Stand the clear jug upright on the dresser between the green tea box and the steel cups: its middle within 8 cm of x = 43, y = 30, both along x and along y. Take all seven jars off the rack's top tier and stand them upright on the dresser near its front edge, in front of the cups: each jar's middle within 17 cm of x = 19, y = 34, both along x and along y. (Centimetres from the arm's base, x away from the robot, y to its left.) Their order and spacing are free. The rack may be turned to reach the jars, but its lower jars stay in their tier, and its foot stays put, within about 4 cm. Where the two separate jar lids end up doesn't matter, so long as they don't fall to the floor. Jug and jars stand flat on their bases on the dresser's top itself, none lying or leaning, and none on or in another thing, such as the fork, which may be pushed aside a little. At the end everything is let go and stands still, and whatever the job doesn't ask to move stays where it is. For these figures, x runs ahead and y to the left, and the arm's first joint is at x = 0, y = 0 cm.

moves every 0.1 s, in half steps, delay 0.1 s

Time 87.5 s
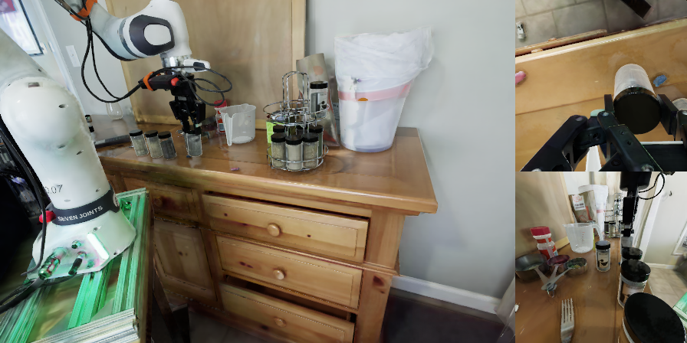C527 R444566450501600500419501559046e380441368

R505518503500500502514
R507508503500500500513
R506504501500500500513
R504502501500500500507
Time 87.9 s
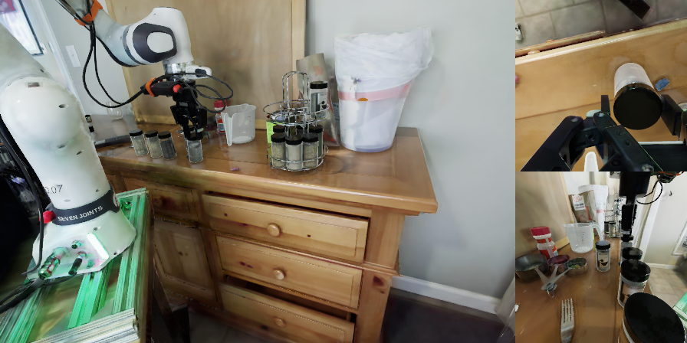C527 R444569450500600500419500559059e382441370

R504454501
R504404499
R504356499
R503326495
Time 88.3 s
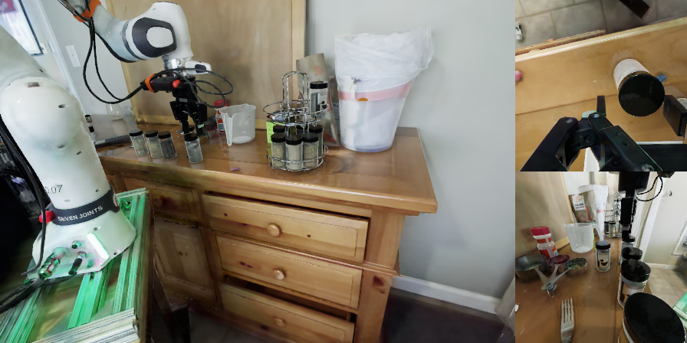C527 R445561452500600500419500559059e379442368

R500366492
R499418488
R498466484
R499492486497496503500
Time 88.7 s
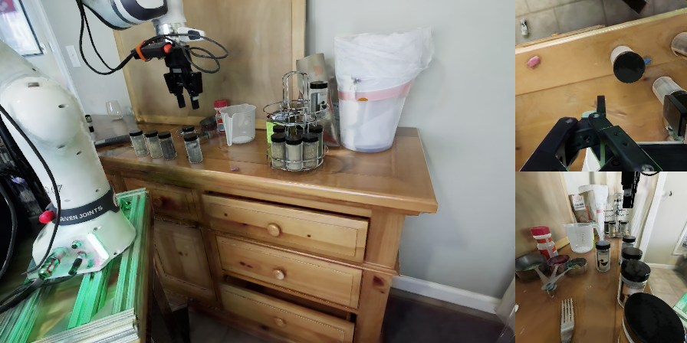C527 R445545452502600502420501560059e373444361

R501498487497496505500
R502496489
R503496493
R502496498
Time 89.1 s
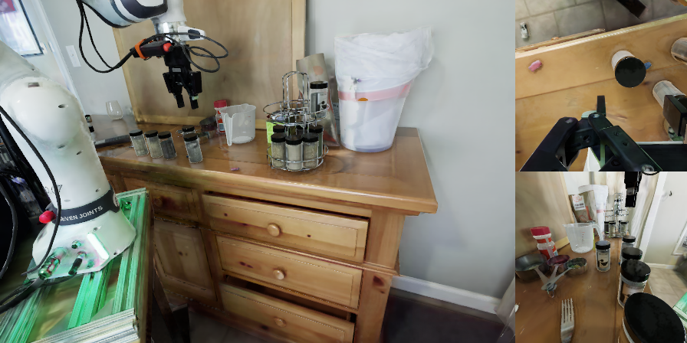C527 R445545450500600501419500559059e372444361

R502496502
R500496502
hold
hold
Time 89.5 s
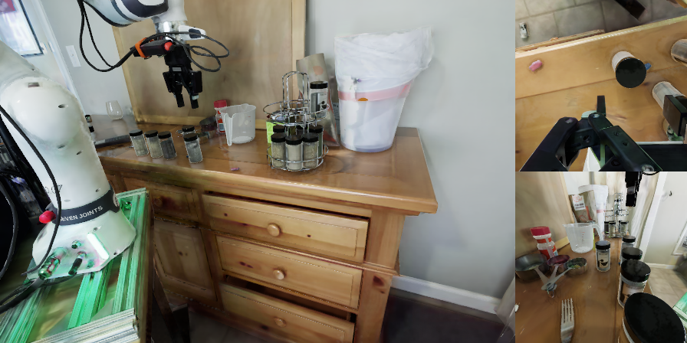C527 R445544450500600501419499558059e373444361

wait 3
R507496505500502500500e505498505
R527482512500508500500e518492516
R560460521502516502500e536484533
R603440528503526505500e561476552
R646424529504538507500e586472573
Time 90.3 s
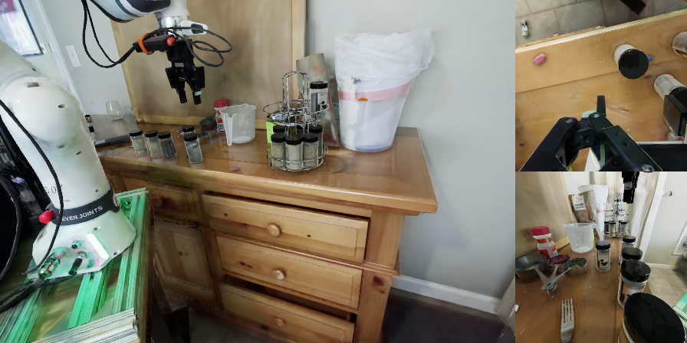C527 R451539452500600502421499561059e376443363

R689416521502546508500e613470585
R725416505502554508500e636474592
R750422481500558508500e654482590
R762432453497562507500e664494584
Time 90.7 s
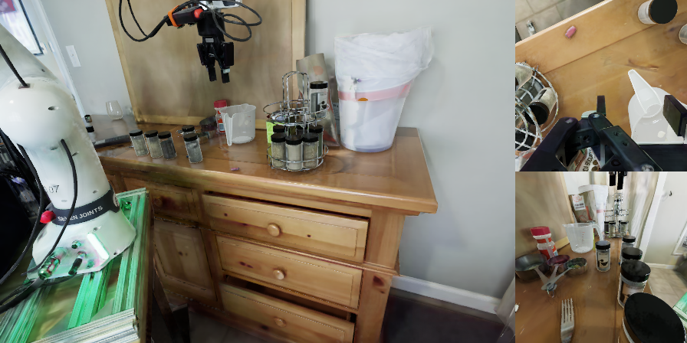C527 R480525451500600505437496578059e389440372

R762442427495564505500e668506573
R748454407493562506500e665516559
R723464397493558504500e652524548
R688474398492552502500e631530536
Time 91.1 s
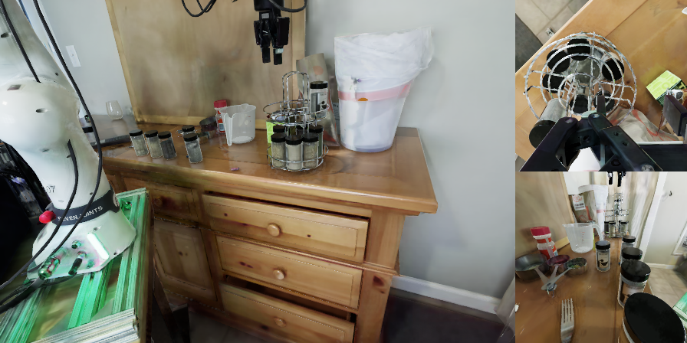C527 R518517434500600504464497593059e409440380

R647480416492542500500e607528527
R599486447494530499500e576524518
R555490481496518501500e548516512
R524492507498510500500
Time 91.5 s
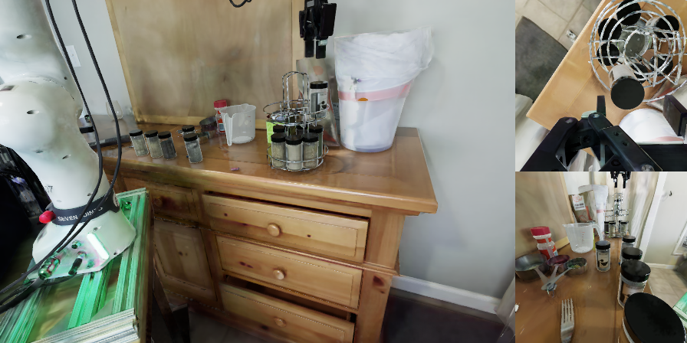C527 R536515420500600500480500598059e422443383

R508492519500506500500
R504492518
R503494514
R503496512
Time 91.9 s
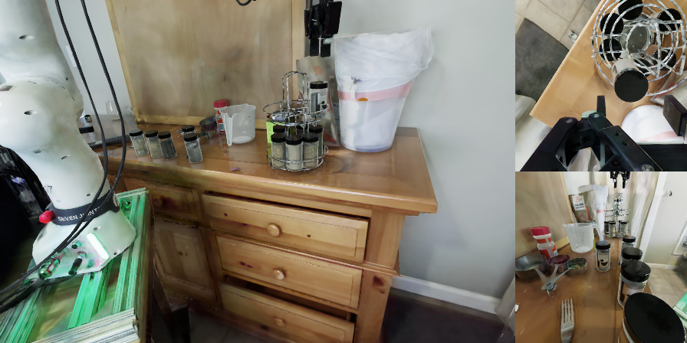C527 R537515421500600500481500598059e424444383

R502498510
R501500506
hold
hold
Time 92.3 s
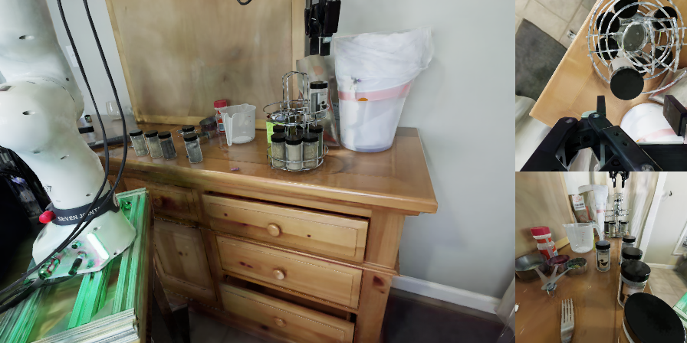C527 R537514422500600500482500598059e424444384

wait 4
R498530500
R498554498
R498558498
R500564498
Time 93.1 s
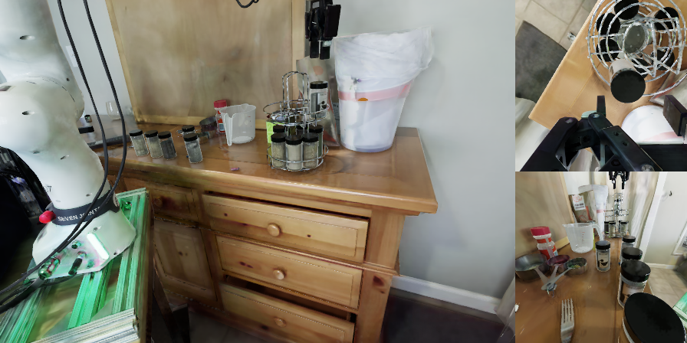C527 R537519422498600500482500598059e425445384

R500558498
R500552498
R497544497
R497538497
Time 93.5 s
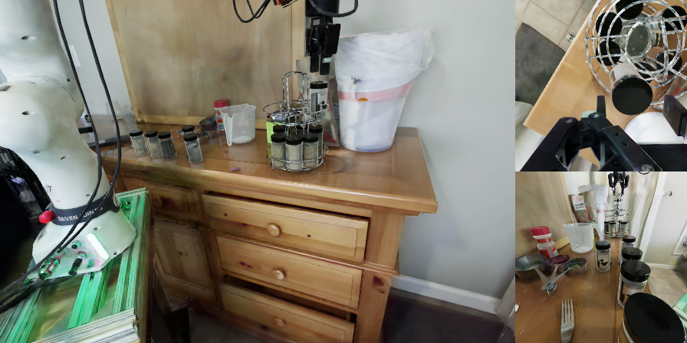C527 R537526422498600499482500598059e426445384

R497528497
R500524498
R500524498
R500524498
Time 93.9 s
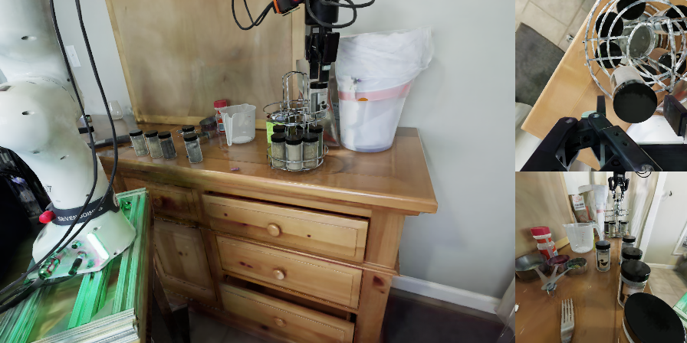C527 R537529422498600499482500598059e426445384

R500526498
R500526498
R500520498
R500516498
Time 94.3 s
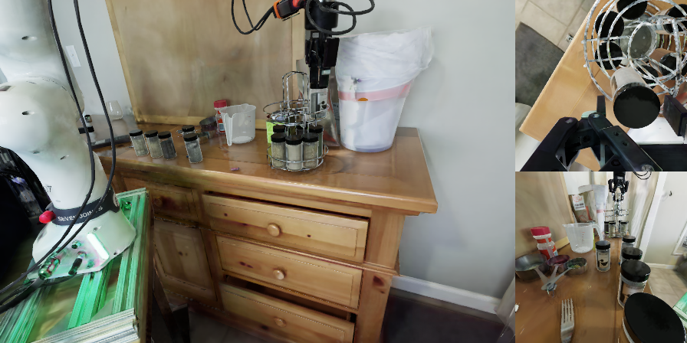C527 R537532422498600499482500598059e427445384

R500510498
R500508498
R500508498
R500508498
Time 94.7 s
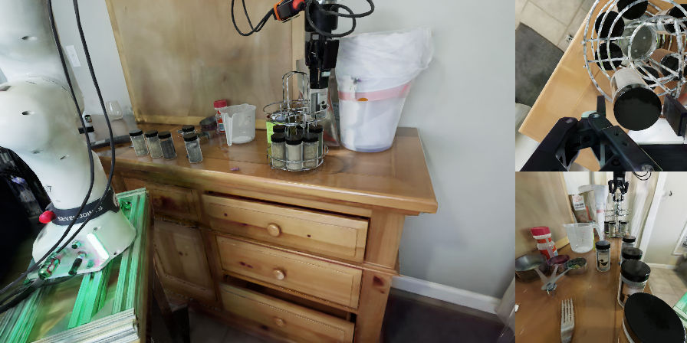C527 R537532422498600499482500598059e427445384

R497506497
R495502497
R495498497
R495494497
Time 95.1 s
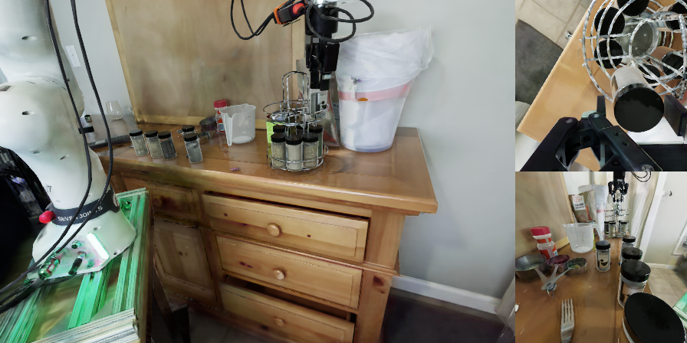C527 R537534422499600500482500598059e426445384

R495494497
R498496498
hold
hold
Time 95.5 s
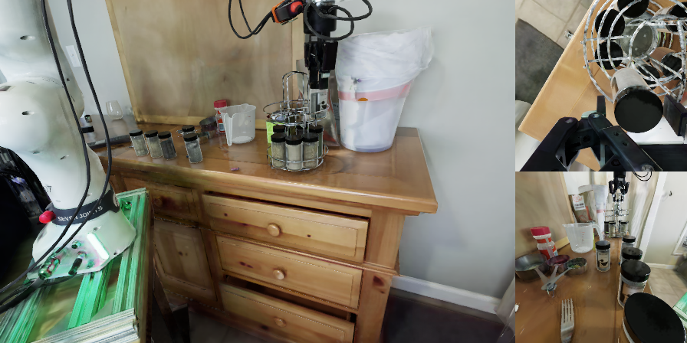C527 R537533422500600500482500598059e425445384

hold
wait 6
R502502500500500500460
R502502500500500500460
R502502500500500500460
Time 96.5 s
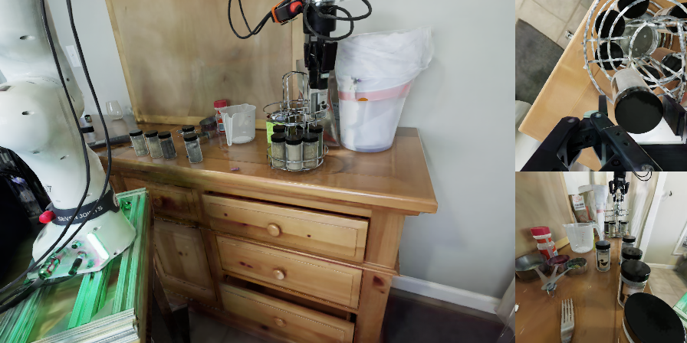C527 R537533422500600500482500598046e425444384

R502502502500500500460
R502502500500500500460
R502502502500500500460
R502502502500500500460
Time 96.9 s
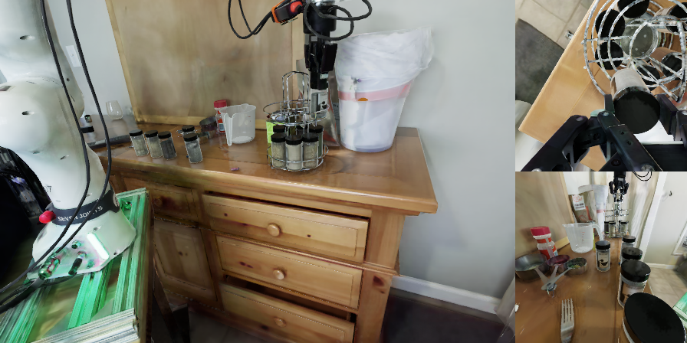C527 R537533422500600500482500598045e425444384

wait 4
R502452500
R502402500
R500354500
R496322501
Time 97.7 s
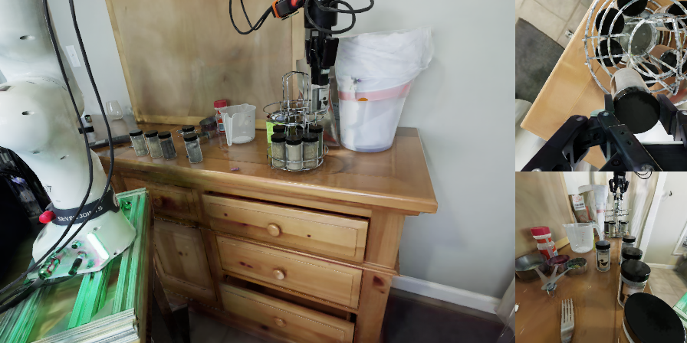C527 R538528422500600500482500598045e425444384

R494310499
R489312498
R472320504
R459328511
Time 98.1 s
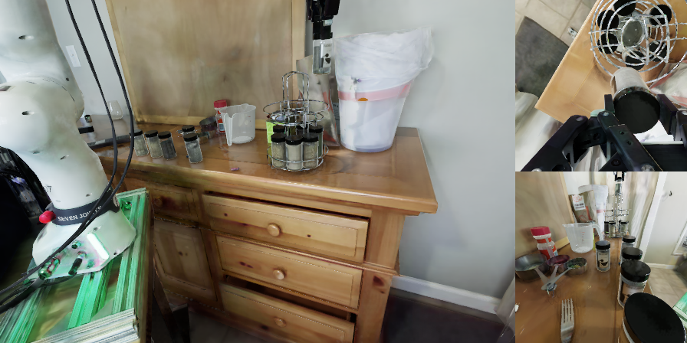C527 R537499421501600500483500599045e424444383

R464380512
R476428512
R486468509
R489488507
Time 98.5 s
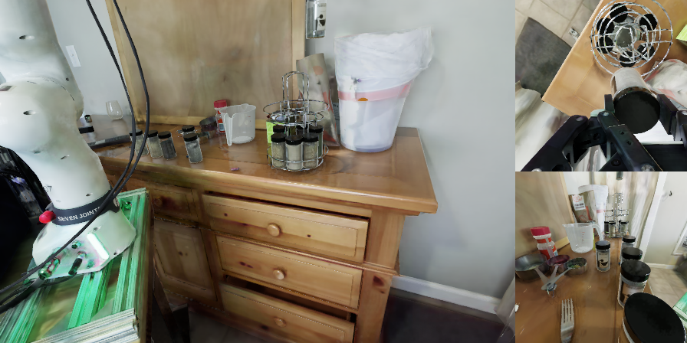C527 R534485422502600501482500598045e424444384

R491492506
R489488507
R491486506
R493488506
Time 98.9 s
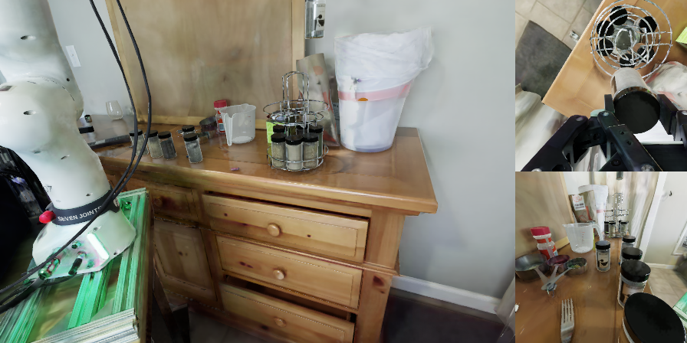C527 R533485423500600500482500598045e425445384

R497492503
hold
hold
hold
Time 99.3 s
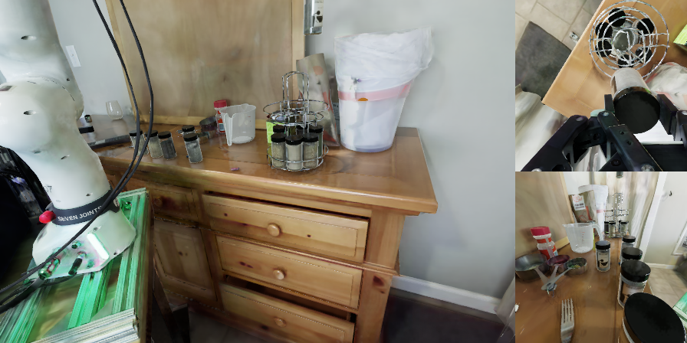C527 R533483423500600500482500598045e425445384

hold
hold
R497504503e496498499
R492512512500498500490e491496498
R484528528502494500490e481494498
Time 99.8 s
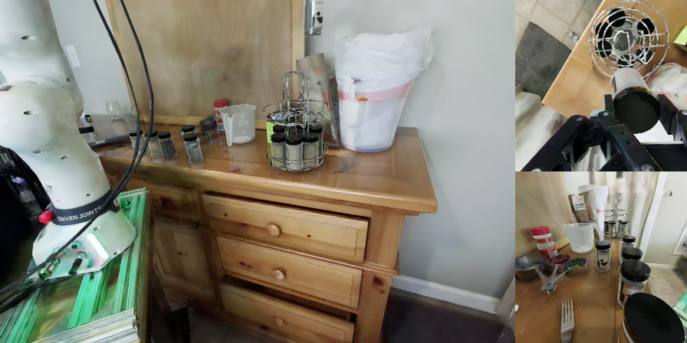C527 R533484424500600500482500598045e426445385

R471548545502492502490e470490496
R458570559504488499490e456484494
R441588573506486499490e440480489
R418602580506484499490e423476485
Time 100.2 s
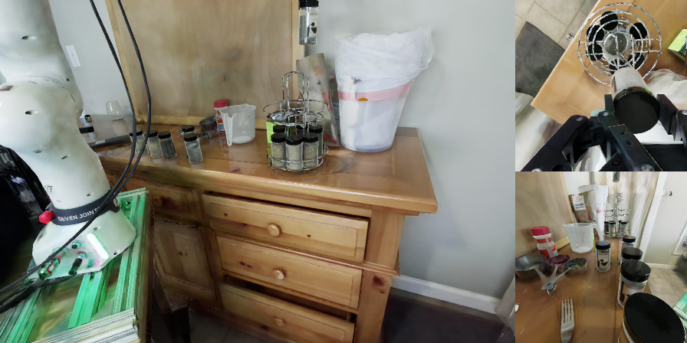C527 R530492432498600500476500597045e424444385

R393612581508484500490e411474477
R374624578508484500490e399472471
R357634567510484500490e392474465
R344644554508484498490e388476460
